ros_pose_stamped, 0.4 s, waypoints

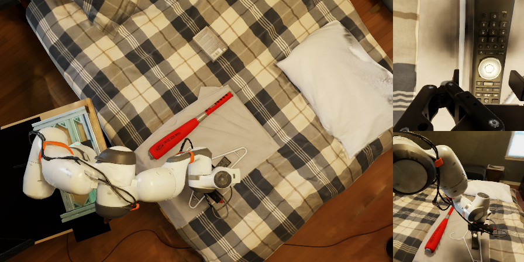R 588 -284 54, 2 -2 -100, -46 89 -3, 67. Camera 519 -148 1475, 3 7 -100, 94 -33 0
pose: {position: {x: 0.5884, y: -0.2838, z: 0.0545}, orientation: {x: -0.238, y: 0.971, z: -0.012, w: 0.005}}
gripper: {position: 0.0668}

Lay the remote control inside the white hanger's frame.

pose: {position: {x: 0.5803, y: -0.2784, z: 0.1446}, orientation: {x: -0.234, y: 0.972, z: 0.001, w: -0.001}}
gripper: {position: 0.0663}
